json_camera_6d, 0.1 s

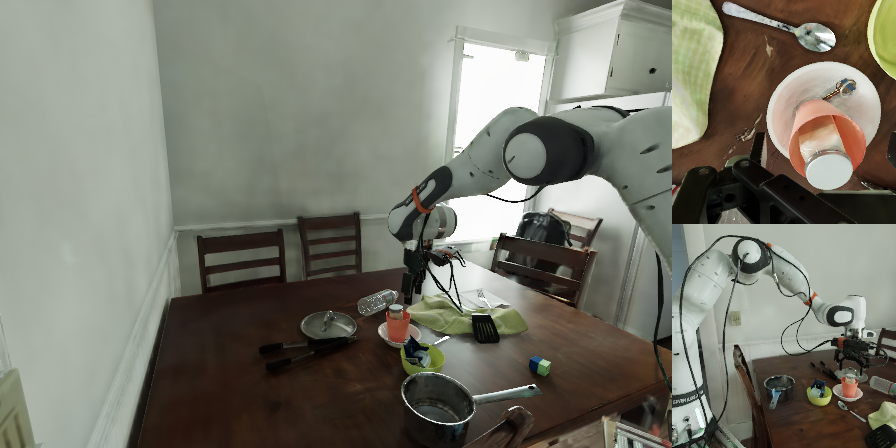R 241 237 1022, -2 98 22, -54 17 -83, 89. Camera 598, 2 -97 -22
{"arm": {"position": [0.241, 0.237, 1.022], "rotation": [0.844, 0.135, -0.520, -0.536, 0.172, -0.826], "gripper": 0.089}}

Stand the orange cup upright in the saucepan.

{"arm": {"position": [0.241, 0.237, 1.022], "rotation": [0.844, 0.136, -0.519, -0.536, 0.171, -0.827], "gripper": 0.089}}
